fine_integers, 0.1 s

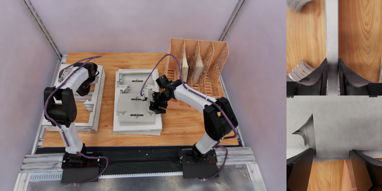R 265 -100 77, 1 49 -87, 100 -5 -1, 62. L 363 338 96, 5 64 -76, 100 -6 1, 13. Camera -139 5 936, 49 -3 -87, -4 -100 2
26546,-9965,7651,-19836,-18832,-5072,6169,36347,33811,9555,-18705,-17792,-6983,1255

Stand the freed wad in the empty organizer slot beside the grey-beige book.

26577,-9962,7634,-19836,-18832,-5074,5610,35958,33929,8977,-18684,-17784,-6731,3998
